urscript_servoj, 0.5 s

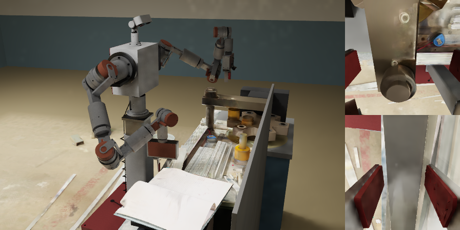R joints 131 -54 -128 -114 59 118 -44, 298 -335 58, 1 1 -100, 99 11 1, 39. L joints -149 -70 122 -112 -70 139 -67, 463 392 373, 3 -2 -100, 0 -100 2, 84. Camera 860 -1740 902, -32 88 -34, 94 34 0
servoj([2.2858, -0.9461, -2.2291, -1.9947, 1.0243, 2.0541, -0.7717]) # right
rq_move(137) # right
servoj([-2.6016, -1.2238, 2.1239, -1.9622, -1.2184, 2.4279, -1.1720]) # left
rq_move(0) # left

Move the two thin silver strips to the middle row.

servoj([2.2847, -0.9458, -2.2290, -1.9957, 1.0233, 2.0543, -0.7729]) # right
rq_move(138) # right
